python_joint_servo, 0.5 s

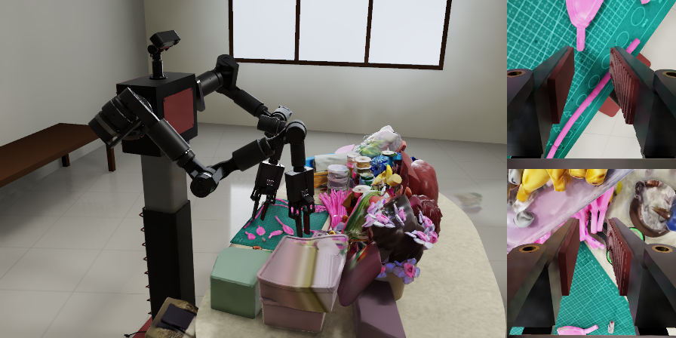R joints -43 89 106 -77 4 115 49, 582 -205 114, 10 -1 -99, -58 -82 -5, 23. L joints 20 87 -31 -71 -75 82 -26, 349 -4 44, -19 -22 -96, -78 -55 28, 29. Camera 939 -1677 888, -32 88 -34, 94 34 0
right.servo_j([-0.743, 1.546, 1.851, -1.342, 0.075, 1.999, 0.856])
right.gripper.move(0.023)
left.servo_j([0.354, 1.513, -0.547, -1.246, -1.313, 1.434, -0.461])
left.gripper.move(0.029)

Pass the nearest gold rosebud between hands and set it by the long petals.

right.servo_j([-0.655, 1.528, 1.914, -1.153, 0.047, 1.986, 0.926])
right.gripper.move(0.024)
left.servo_j([0.346, 1.511, -0.552, -1.252, -1.318, 1.443, -0.467])
left.gripper.move(0.032)
